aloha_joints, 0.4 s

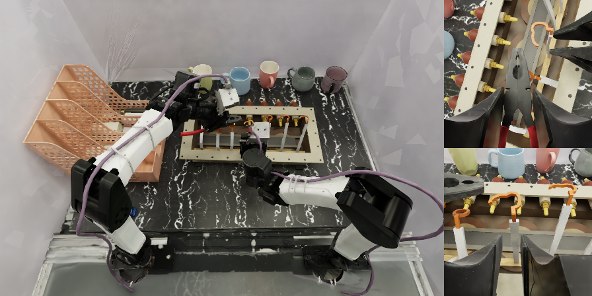R joints 53 96 44 42 54 7, 355 -47 164, 100 0 -9, 0 -100 0, 22. L joints -24 98 87 -31 35 42, 385 41 221, 32 -77 -55, -95 -24 -22, 31. Camera -94 31 847, 51 2 -86, 1 -100 -2
[-0.423, 1.718, 1.521, -0.542, 0.602, 0.732, 0.34, 0.927, 1.676, 0.775, 0.741, 0.944, 0.131, 0.25]

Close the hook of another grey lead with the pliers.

[-0.424, 1.708, 1.514, -0.537, 0.602, 0.732, 0.05, 0.907, 1.686, 0.789, 0.782, 0.922, 0.099, 0.25]
